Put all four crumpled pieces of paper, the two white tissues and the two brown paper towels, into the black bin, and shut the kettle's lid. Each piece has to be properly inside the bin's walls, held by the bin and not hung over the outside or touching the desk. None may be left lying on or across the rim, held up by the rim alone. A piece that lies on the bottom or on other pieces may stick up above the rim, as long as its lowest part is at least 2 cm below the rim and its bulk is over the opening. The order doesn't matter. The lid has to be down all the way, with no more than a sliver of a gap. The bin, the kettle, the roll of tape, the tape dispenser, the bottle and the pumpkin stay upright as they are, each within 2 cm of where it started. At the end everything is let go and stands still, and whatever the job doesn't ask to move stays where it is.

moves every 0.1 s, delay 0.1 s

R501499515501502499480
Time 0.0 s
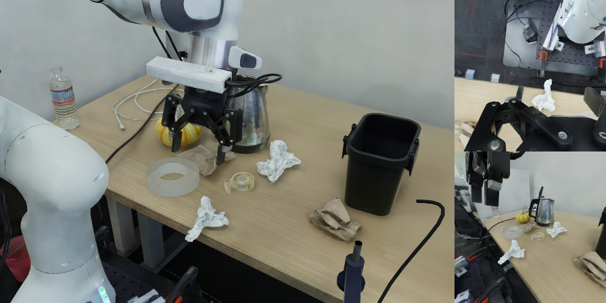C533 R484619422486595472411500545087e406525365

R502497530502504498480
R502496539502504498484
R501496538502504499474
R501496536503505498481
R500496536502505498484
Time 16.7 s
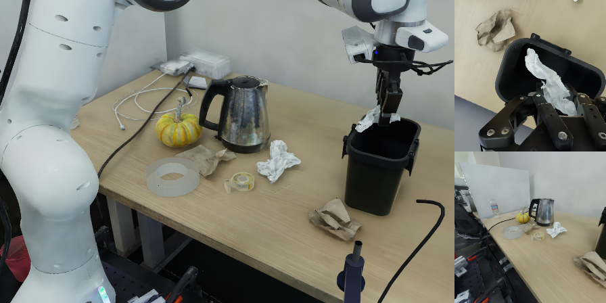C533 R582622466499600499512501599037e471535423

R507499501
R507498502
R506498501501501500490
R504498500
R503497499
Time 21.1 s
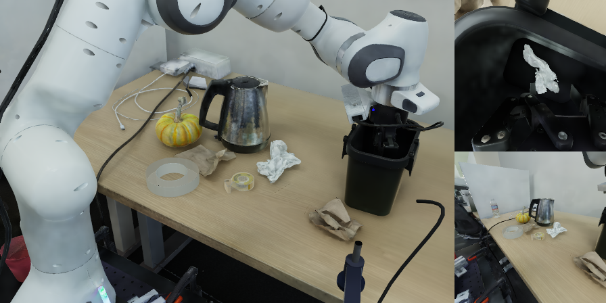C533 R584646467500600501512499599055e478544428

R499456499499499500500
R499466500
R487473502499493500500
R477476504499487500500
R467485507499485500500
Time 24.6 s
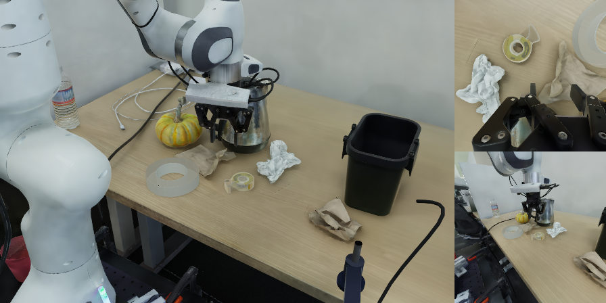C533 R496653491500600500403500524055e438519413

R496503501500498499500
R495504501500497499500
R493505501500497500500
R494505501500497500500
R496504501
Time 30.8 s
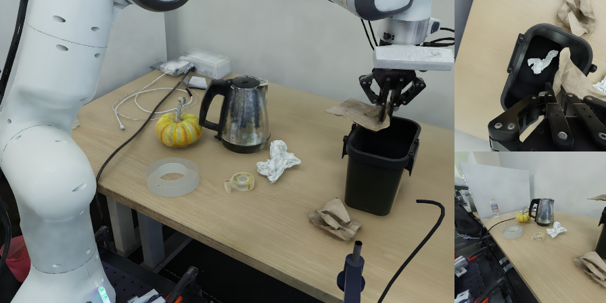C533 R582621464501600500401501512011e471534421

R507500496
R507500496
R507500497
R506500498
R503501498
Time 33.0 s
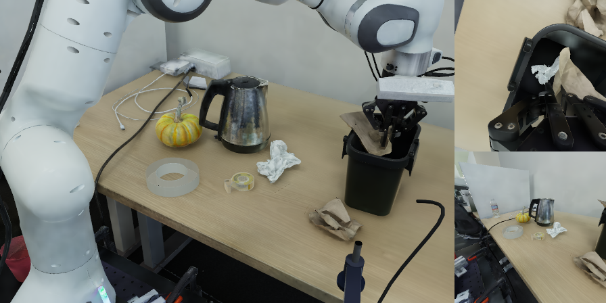C533 R584638462500600500401500512011e475539423

R499511502
R499508502
R500509501
R500509501
R500506501
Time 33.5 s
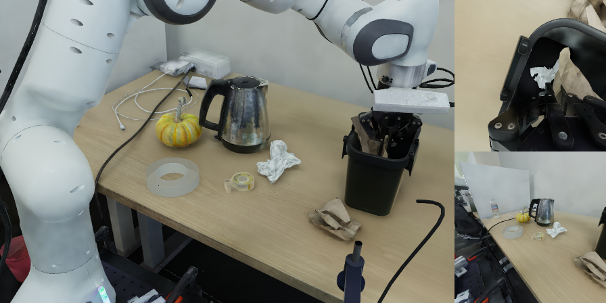C533 R584643463500600500401500512011e476540424

R500505501
R499505501
R499506501500500500514
R500505501500500500513
R501502500500500500513
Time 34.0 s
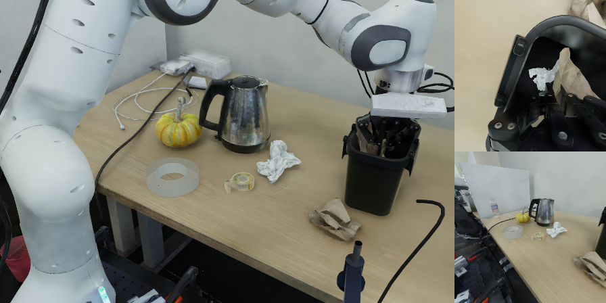C533 R583645463500600500401500512020e476540424

hold
hold
hold
hold
R501476500
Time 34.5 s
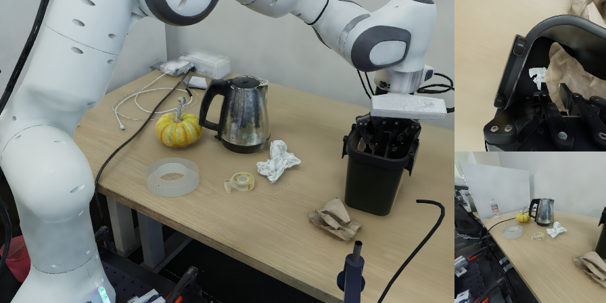C533 R583645463500600500401500512024e475539423

R501452500
R493447493501496501500
R487463487503493501500
R483487479504492501522
R479491475505492501522
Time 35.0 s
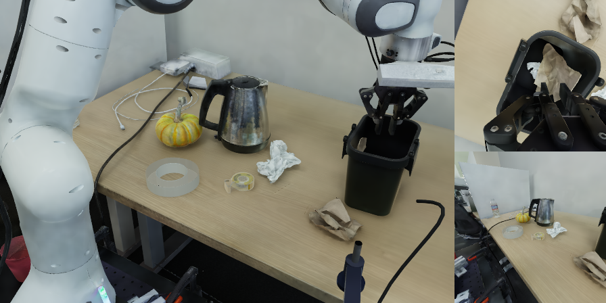C533 R580626459499600504400498504027e469533418

R476490474505492501518
R475494474505492500530
R475500475505492500522
R475503475505492500520
R477507474505491501532
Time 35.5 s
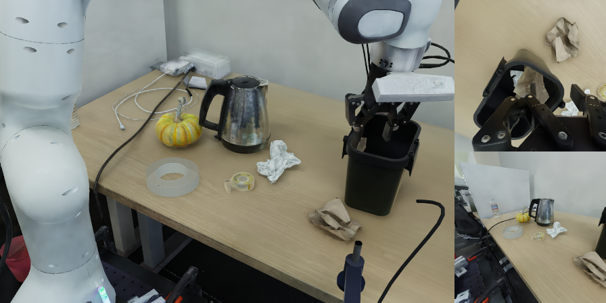C533 R568624445496599512401497488064e459525409

R477511474505491501523
R478515476505492501521
R481519480505492500513
R483523482506492500500
R488530486505492501500
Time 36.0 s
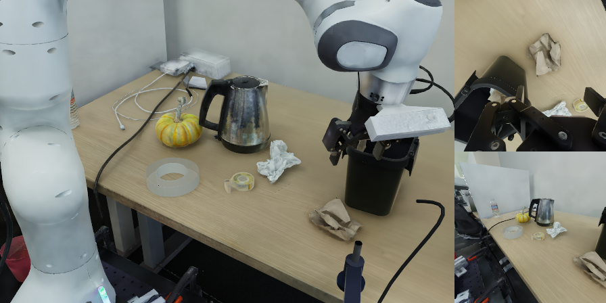C533 R558632433491597521404497472088e455522404

R491533490505492501500
R498533498505492501500
R501531500504493500500
R503524501503495500500
R502518502503496500500
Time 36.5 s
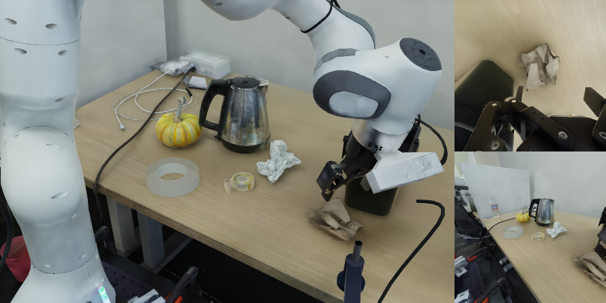C533 R556648430487596526409499460088e461525405

R501513501503496500500
R502512500502497500500
R502510502
R502508503501498501500
R501507502
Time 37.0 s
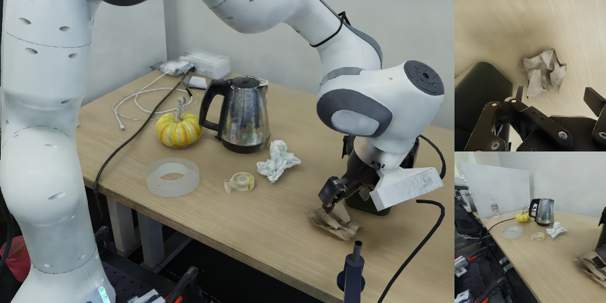C533 R557654431485595529411500455088e466527407

R502506501501498500500
R501507501
R501507502501499500500
R501504501
hold
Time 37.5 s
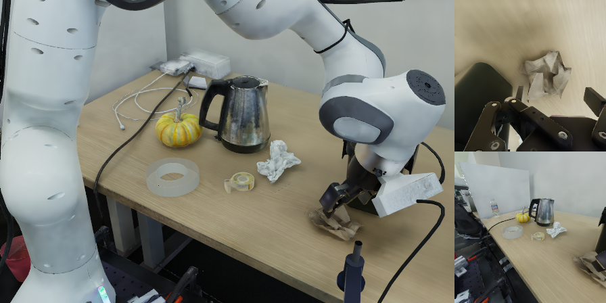C533 R558657432484594530412500453088e468529407

hold
hold
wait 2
R496511504
R495519507
R497523508
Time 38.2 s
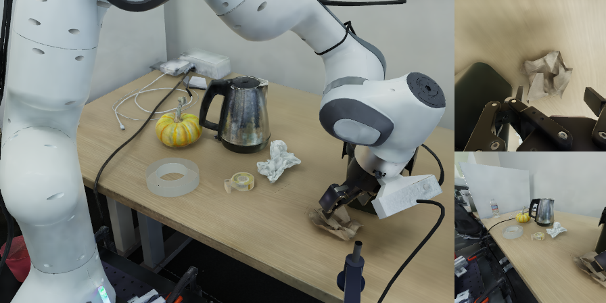C533 R556660433484594530412500453088e469529408

R499518506
R499511504
R499509503
R500509503
R500508503
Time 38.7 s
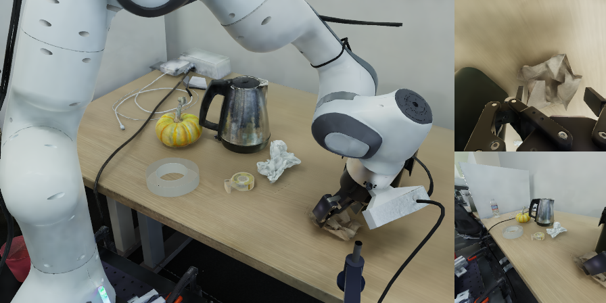C533 R555666435484594530412500453088e472532409

R500508503
R500508503
R500507502
R500505502500499500460
R500503501500499500460
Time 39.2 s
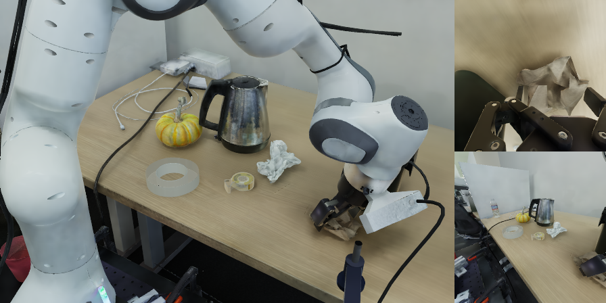C533 R555669436484594530412500452084e473533410

R500502501500500500460
R500502500500500500460
R500502500500500500460
R498504499500500501460
R497506499500500501460
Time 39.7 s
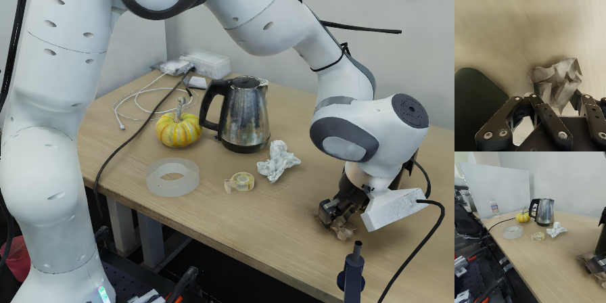C533 R556668437484594531412501453037e473532410

R497507498499500501463
R497507498499500501463
R497507498499500501463
R497507498
R497507498
R497507498
R497507498
R497507498
R499493494
R501479490499501501490
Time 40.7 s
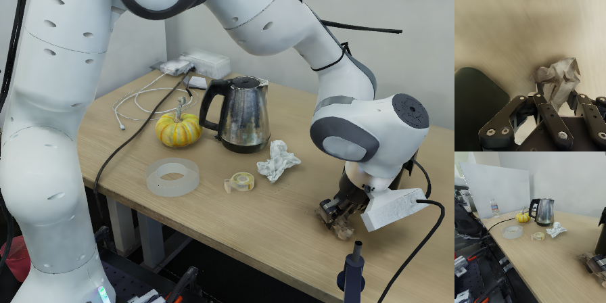C533 R555668436484594530412500453036e469530409

R493458486496507500490
R483445487494513499490
R475443492492515499490
R477446497493515500490
R489457501494512500490
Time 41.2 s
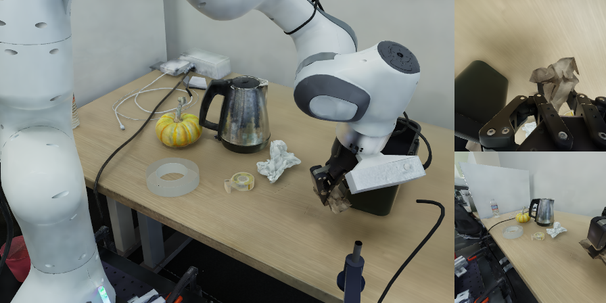C533 R549641431491597525404498473036e453521403

R495465504495509500490
R503471509495509500490
R507470513495509500490
R518468521495511500490
R525467526494513500490
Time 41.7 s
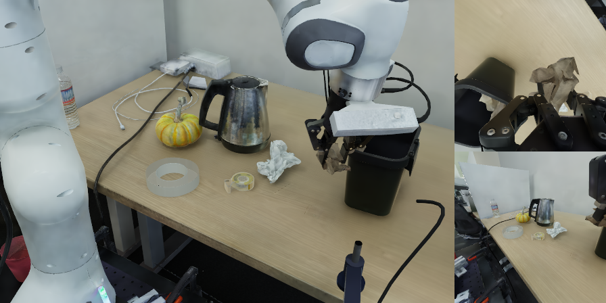C533 R551623437496598518400497492036e445519401

R529477527494511501490
R527486523495510501490
R526491520496509500490
R526490521496509500490
R526492524496509500490
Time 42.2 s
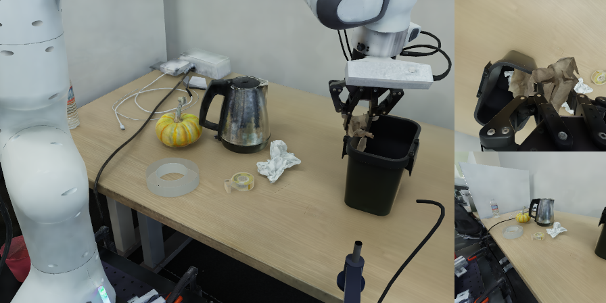C533 R564614450498599511401497511036e454522407

R529496522495509500490
R529499522495509500490
R526499521496508500490
R522500518497507500490
R517500513497506500490
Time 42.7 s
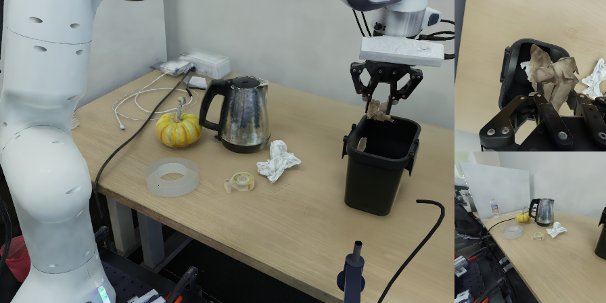C533 R577614461500600504404499527035e465529415

R510499508498503500490
R508500507498502500490
R508502506498503500490
R509503507498503500490
R508503507
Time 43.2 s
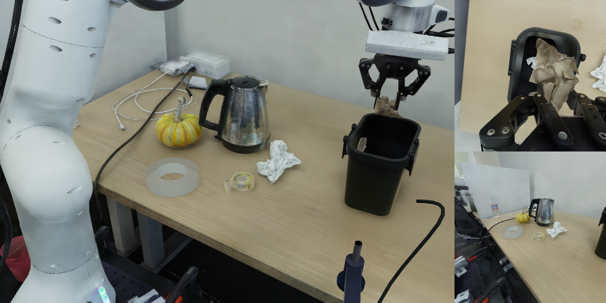C533 R582615465500600502405499532035e470533419

R506501505499502500490
R506501505
R506502505499502500490
R506502505
R504501503
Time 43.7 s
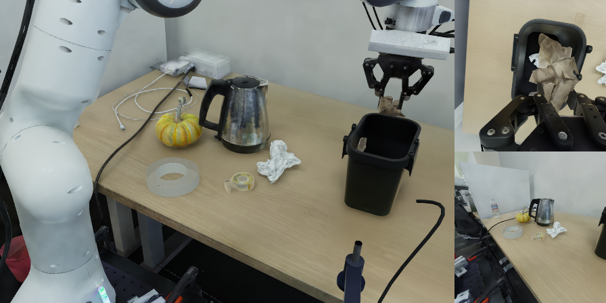C533 R585615467500600501406500535035e473536421

R502500502
hold
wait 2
R501515501
R501530501
R502540501499501500490
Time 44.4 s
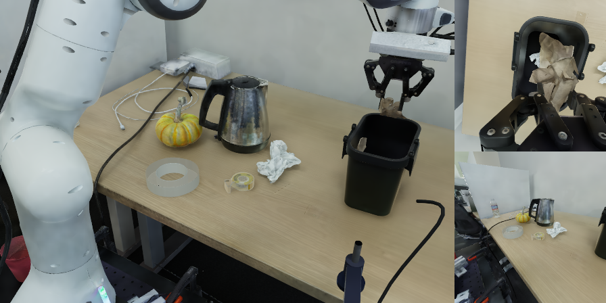C533 R585621467500600500406500535035e474537422

R501536501
R500528501
R500523501
R500520501
R500514501
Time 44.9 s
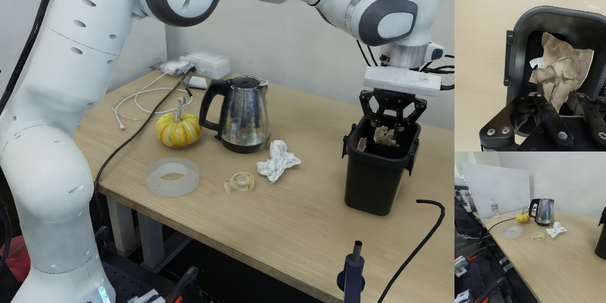C533 R585636468499600499407500536035e477540424

R500511501
R500509501
R500510501
R500509501
R500507501
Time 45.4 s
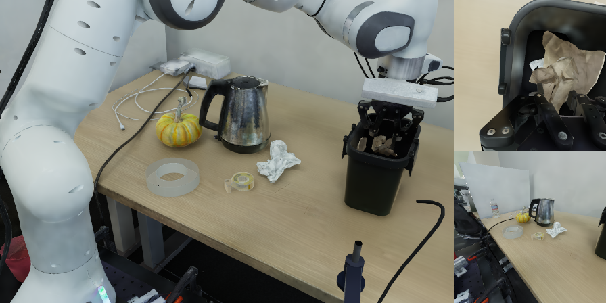C533 R585641467499600499407500536035e478542425

R500507501
R500506501
R500505501501499499514
R500503501501499499513
R500501500501500500513
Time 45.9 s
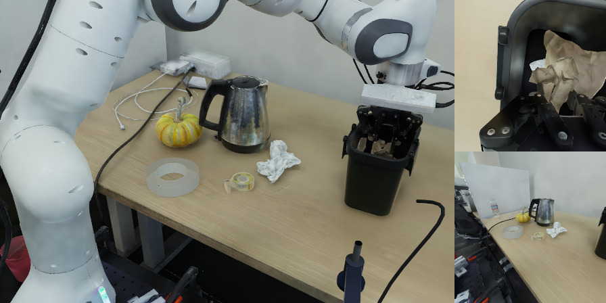C533 R585644468500600499407500536041e478542425

R500500500500500500507
hold
hold
hold
hold
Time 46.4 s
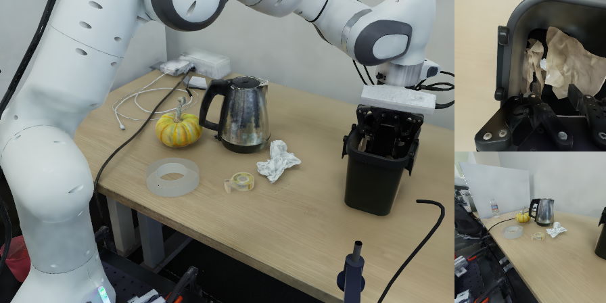C533 R585643468500600499407500536048e477541425

R499475500
R499451500
R489446502500502501500
R482463503500503501500
R476485508500503500508
R472487509500503499508
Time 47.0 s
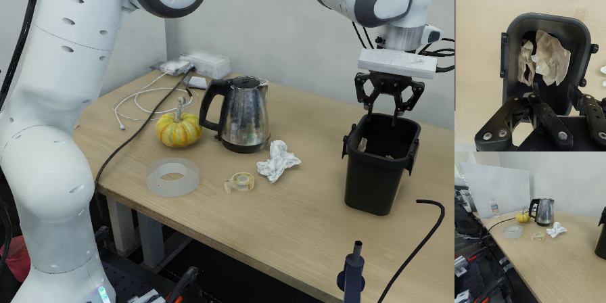C533 R580624470499600500408500539051e470535422

R466490508500503500517
R465496508500503500511
R467502509500503499509
R468507509500503499511
R467511508500504500511
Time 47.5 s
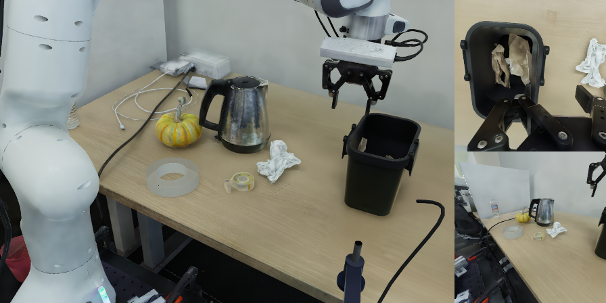C533 R562622475500600500410500543071e460527419

R469514508500504500509
R471517509500503499500
R471519508500503499500
R473521507500503499500
R475523507500503499500
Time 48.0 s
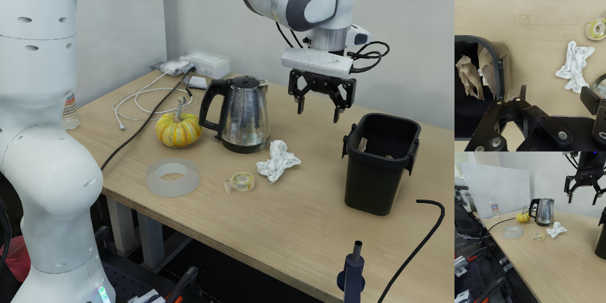C533 R546632479499600500413500549080e453524417

R476524507500503499500
R476525506500503500500
R478525506500503500500
R480524506500503499500
R482523506501503499500
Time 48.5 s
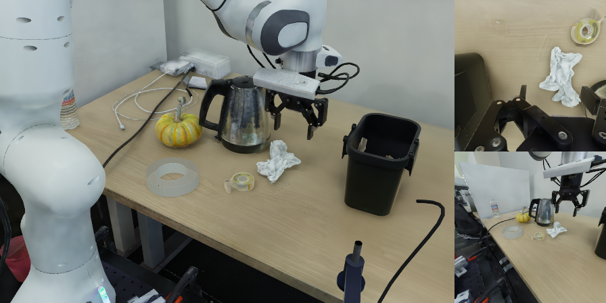C533 R534644483499600499415500553080e451523418

R487518504
R491513503500502500500
R493511503
R492512504
R495510502
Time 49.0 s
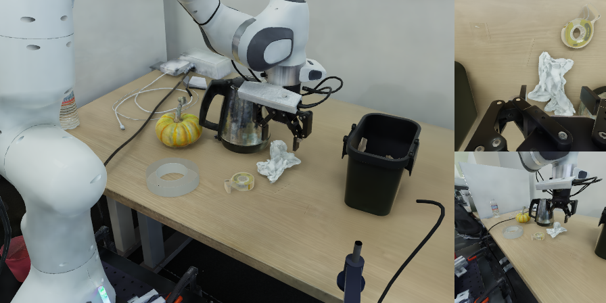C533 R529652484500600499416500555080e451524420

R496507501501502500500
R496505502
R495506502
R496507502
R496507502
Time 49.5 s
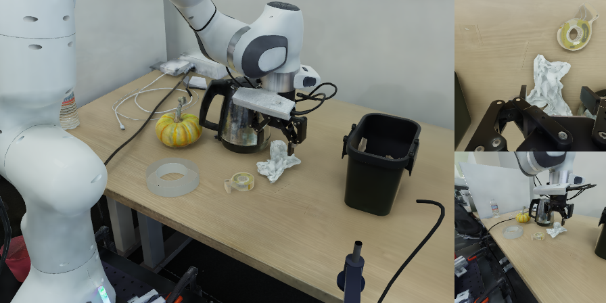C533 R527655485500600500417500556080e451524421

R498504502
R499501502
hold
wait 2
R500511498
R500520496500499500500
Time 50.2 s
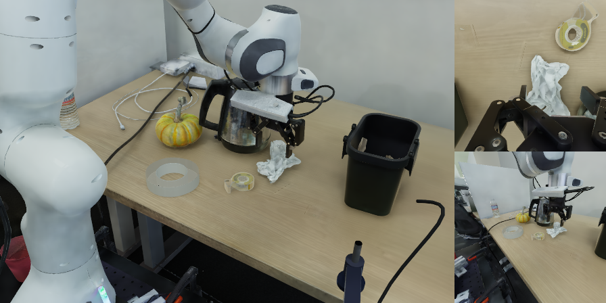C533 R526657485500600500418500557080e452525422

R500524495500498499500
R501514498
R500508500
R500509500
R500511500
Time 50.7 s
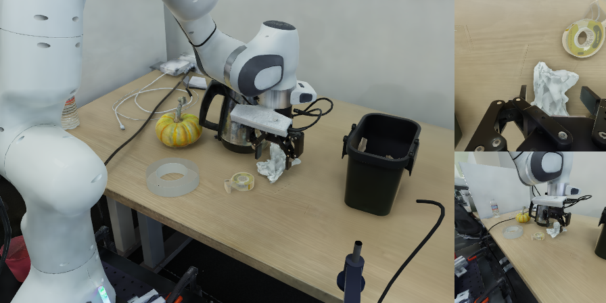C533 R526665484500600499417501555080e454527424

R500510501
R499507501
R500507500
R500508500
R500506500500499500460
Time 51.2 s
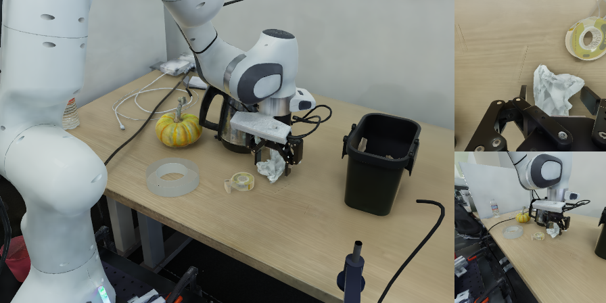C533 R526669484500600499417501555080e456528426

R500504501500499500460
R500502501500500500460
R500501500500500500460
R500500500500500500460
R500501500500500501460
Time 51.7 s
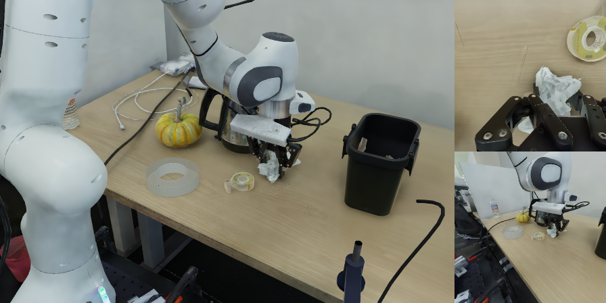C533 R526670484500600499416501555038e457529427

R500501500500500501462
R500501500500500500468
R500500500500500500468
R500500500500500500468
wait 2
R501476500
R502451499
